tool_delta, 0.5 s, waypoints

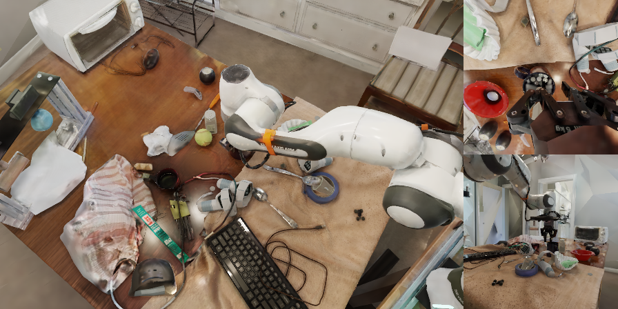R 16 948 536, 2 100 -1, -64 0 -76, 45. Camera 1046, 0 89 46, 100 0 0

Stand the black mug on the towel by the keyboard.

R490501519500497500499
